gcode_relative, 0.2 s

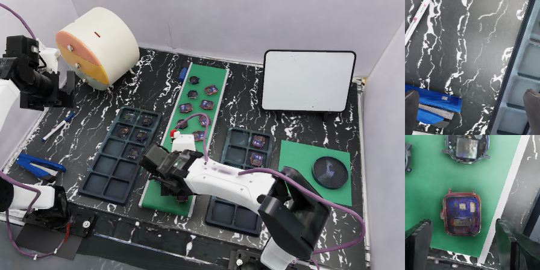R 150 -23 78, 48 12 -87, 26 -97 1, 56. L 256 370 199, 50 13 -86, 25 -97 0, 89. Camera -192 -159 888, 54 13 -83, 23 -97 0

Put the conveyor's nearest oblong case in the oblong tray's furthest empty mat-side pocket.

T1 G91 G1 X0.2 Y0.1 Z0.3 A0.0 B0.0 C0.0 S56.7
